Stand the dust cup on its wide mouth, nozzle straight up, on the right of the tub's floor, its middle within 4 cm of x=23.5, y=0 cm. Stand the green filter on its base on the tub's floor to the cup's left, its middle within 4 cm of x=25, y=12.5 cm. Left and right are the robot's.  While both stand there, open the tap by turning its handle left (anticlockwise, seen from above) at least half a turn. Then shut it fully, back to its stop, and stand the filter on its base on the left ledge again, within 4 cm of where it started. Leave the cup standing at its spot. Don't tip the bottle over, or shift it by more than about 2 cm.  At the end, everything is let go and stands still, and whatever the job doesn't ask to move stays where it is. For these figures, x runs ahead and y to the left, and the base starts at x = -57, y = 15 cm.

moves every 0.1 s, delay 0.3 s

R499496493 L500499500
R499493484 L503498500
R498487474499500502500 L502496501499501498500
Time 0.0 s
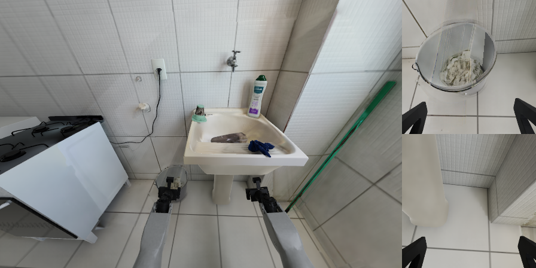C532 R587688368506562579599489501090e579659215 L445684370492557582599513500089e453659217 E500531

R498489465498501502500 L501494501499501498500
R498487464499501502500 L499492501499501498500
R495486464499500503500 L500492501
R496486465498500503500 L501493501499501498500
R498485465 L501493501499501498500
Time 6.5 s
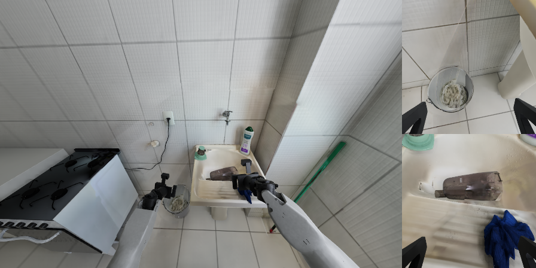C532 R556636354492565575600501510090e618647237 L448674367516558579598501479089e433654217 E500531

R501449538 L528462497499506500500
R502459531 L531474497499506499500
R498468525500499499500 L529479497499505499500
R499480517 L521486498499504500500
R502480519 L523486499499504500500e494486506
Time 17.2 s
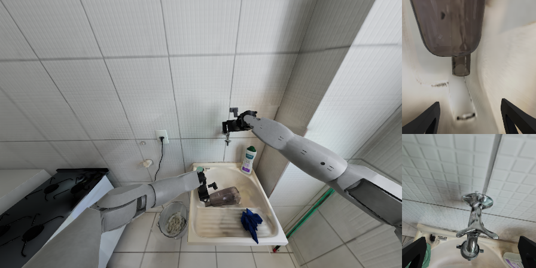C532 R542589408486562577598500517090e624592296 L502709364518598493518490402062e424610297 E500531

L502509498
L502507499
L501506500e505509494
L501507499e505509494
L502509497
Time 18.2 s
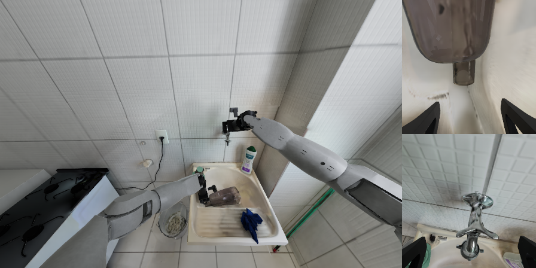C532 R542589408486562577598500517090e624592296 L501718364518598492518489402062e431616295 E500531

L502506501
L504511503498501500500
L507518504497501500500
L508522505497501500500
L506523503
L504521499
L501513497e512510493
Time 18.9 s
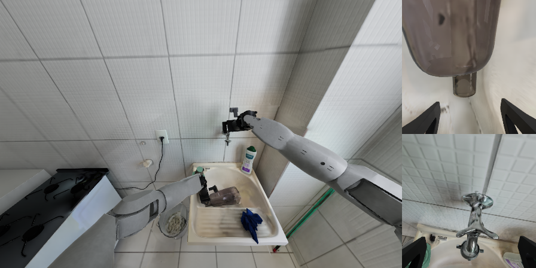C532 R542589408486562577598500517090e624592296 L505723366520597488517485403061e436618295 E500531

L499510498e510509493
L499510498
L498510498
L498509499
L497506500
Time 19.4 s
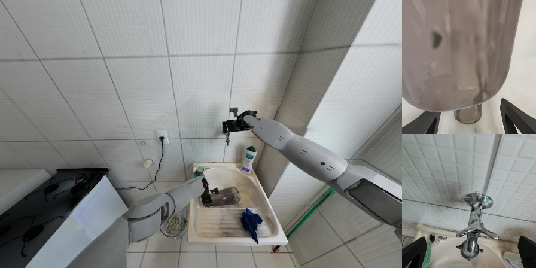C532 R542589408486562577598500517090e624592296 L507730366520597488516484402061e445622294 E500531

L497506500
L496507500
L497508500
L496507499
L495504499
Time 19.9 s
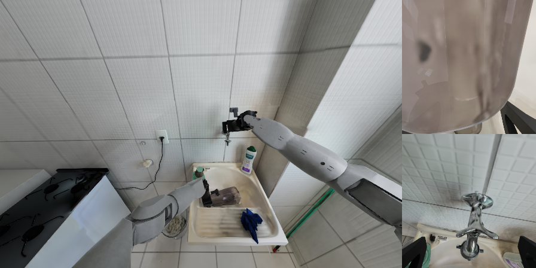C532 R542589408486562577598500517090e624592296 L508733365520597487516484403061e449623293 E500531

L494502500
L494501500
L495501500
L494501500
L495501500
L495501500
L495501500
L496501500
L496501500
L496500500
L496500501
L497500500
L497500500
L498499500
L498499501
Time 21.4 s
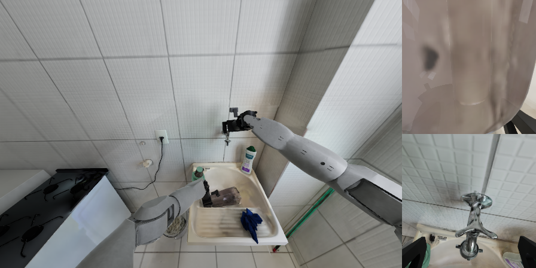C532 R542589408486562577599500517090e624592296 L508735365520597488516484402061e450624293 E500531

hold
hold
hold
hold
L500499501500500500460
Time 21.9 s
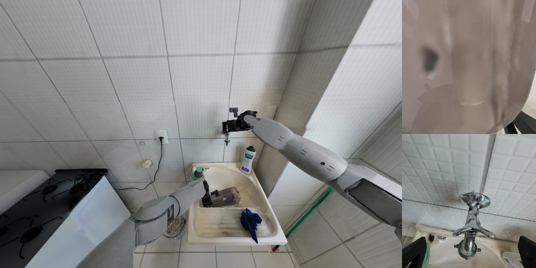C532 R542589408486562577598500517090e624592296 L507735365520597488516484403061e450624293 E500531

L500499501500500500460
L501498499499500500460
L504497500500500500468
L504497500500500500468
L503497500500500500468
L503497500
